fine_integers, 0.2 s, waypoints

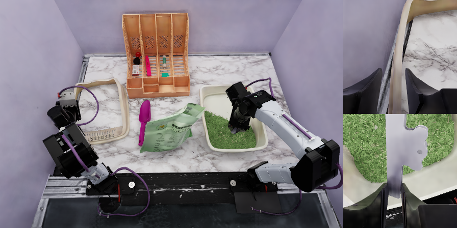R 206 -228 128, 26 -14 -96, -34 -94 4, 21. L 338 512 92, 90 29 -31, 24 -95 -20, 34. Camera -176 61 928, 50 -2 -87, -2 -100 1
20602,-22771,12804,29749,-5053,4325,2064,33825,51217,9211,-23146,-1145,-16272,3369

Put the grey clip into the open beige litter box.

26371,-25857,11806,30055,-4965,4808,40,32422,47486,11554,-23632,-1273,-15735,3418
